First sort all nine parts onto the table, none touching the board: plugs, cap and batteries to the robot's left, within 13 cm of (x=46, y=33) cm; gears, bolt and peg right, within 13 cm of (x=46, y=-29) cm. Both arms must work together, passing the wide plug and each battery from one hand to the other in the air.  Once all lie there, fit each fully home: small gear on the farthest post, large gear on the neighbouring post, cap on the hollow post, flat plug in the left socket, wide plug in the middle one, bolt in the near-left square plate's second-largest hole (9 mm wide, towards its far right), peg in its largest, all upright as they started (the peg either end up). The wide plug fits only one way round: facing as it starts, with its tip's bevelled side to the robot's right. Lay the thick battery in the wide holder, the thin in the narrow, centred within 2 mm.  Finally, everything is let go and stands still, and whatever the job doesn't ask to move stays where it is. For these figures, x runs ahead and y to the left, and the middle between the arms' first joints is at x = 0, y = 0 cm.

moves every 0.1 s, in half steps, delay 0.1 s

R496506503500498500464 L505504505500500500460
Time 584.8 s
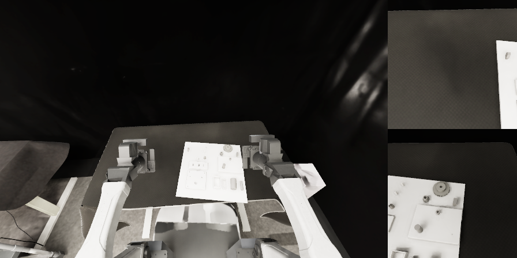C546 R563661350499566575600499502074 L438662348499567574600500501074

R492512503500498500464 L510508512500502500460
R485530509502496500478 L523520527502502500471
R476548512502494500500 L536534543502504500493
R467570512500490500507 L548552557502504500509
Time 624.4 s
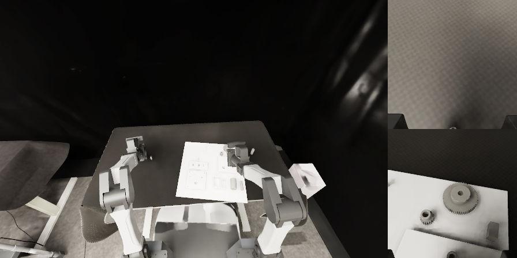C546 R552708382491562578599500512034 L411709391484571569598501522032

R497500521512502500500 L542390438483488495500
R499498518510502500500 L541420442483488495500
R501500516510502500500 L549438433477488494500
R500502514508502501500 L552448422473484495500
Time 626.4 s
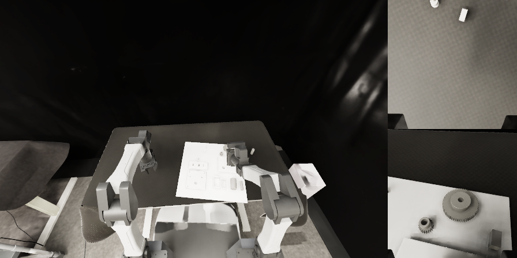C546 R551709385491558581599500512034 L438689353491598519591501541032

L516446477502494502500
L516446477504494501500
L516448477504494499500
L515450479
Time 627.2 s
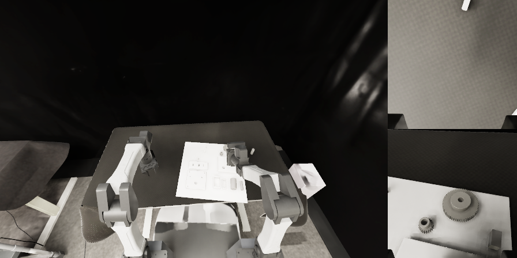C546 R551709385491558581599500512034 L439688350491598515590501543032

L510454490506498501500
L509458490506498501500
L505474493
L499492494
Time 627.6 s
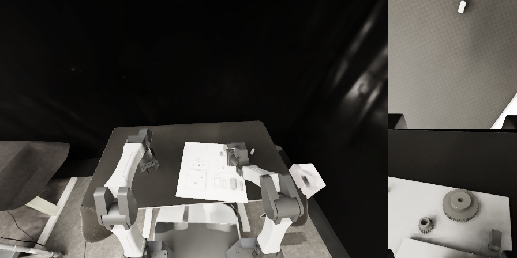C546 R551709385491558581599500512034 L441682349491598519590500543032

L497506496
L498508500
L498508502
L498508502
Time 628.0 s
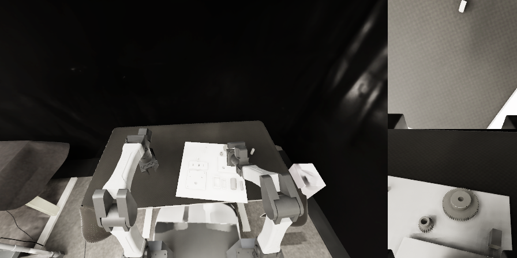C546 R551709385491558581599500512034 L441681348491598519590500544032

L498508502
L498506502
L498506502
L498506502
L498506502
L498506502
R500498502500500500484 L498506502
R498498500500500500484 L498504502
R498498500500500500487
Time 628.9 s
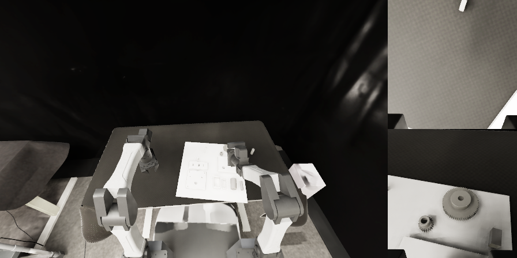C546 R551709384491559580599500512012 L441682348491598518590500544032

hold
hold
hold
hold
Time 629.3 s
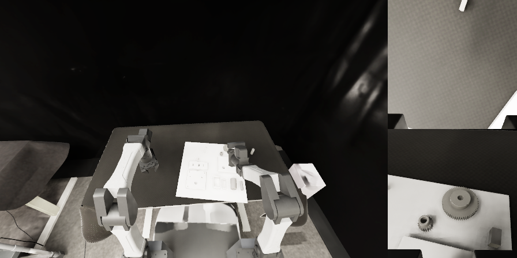C546 R551709384491559580599500511011 L441682348491598518590500544032

hold
R498498502500500500490
R498498502500500500490
R498498502500500500491
R498498502500500500491
R498498502500500500491
hold
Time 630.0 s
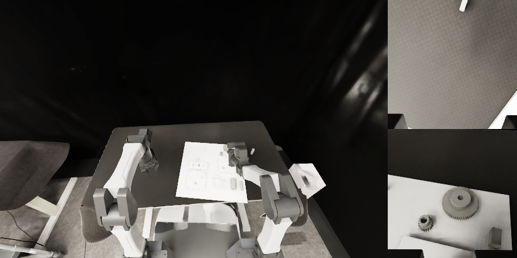C546 R551709384491559580599500511010 L441682348491598518590500544032

hold
hold
hold
R498496502
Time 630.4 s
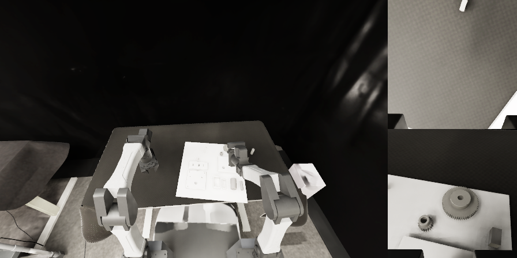C546 R551709384491559580599500511010 L441682348491598518590500544032

R498496502
R499492504
R499488506
R499480506
R499472508
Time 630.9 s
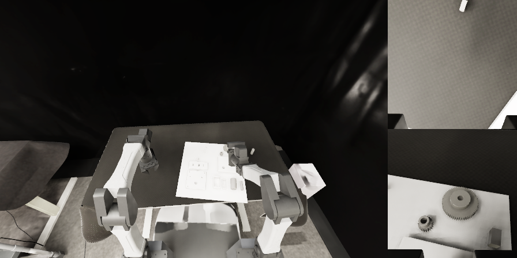C546 R551709384491560580599500511010 L441682348491598518590500544032

R497460509
R497448509
R501436508506500501491
R505422507509500503491
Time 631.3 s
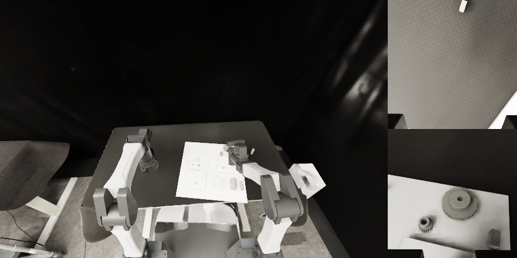C546 R551707385492562578599500511010 L441682349491598518590500544032

R523414502511504502491
R540416497511508502491
R567432487506514501491
R588450481502520502491
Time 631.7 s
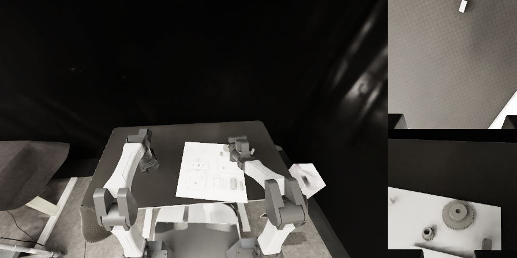C546 R554697385493559580600500509010 L441682349491598518590500544032

R578466483500518500491
R578474481502518500491
R581478478502520500491
R593478476504522499491
